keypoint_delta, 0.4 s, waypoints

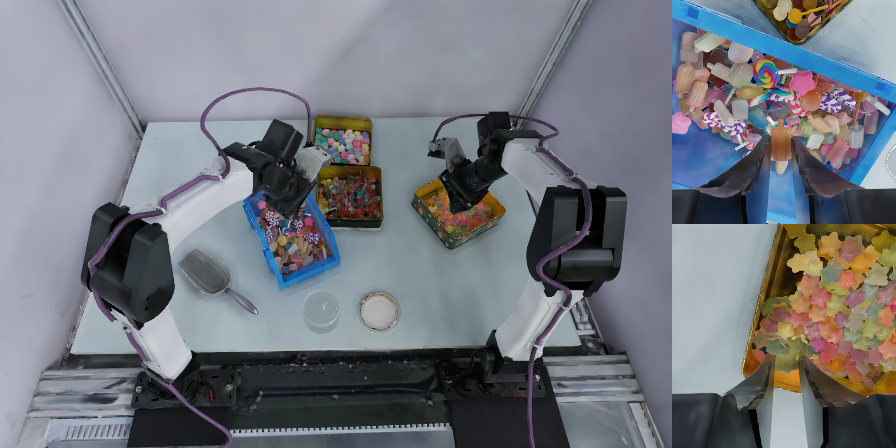R 285 757 525, -33 91 24, 67 5 74, 18. L -92 724 486, 30 88 36, 74 3 -68, 13. Camera 859, 0 85 53, 100 -1 0

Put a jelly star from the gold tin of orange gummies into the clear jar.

R502497497512499518488496492 L516482439498495511518497493
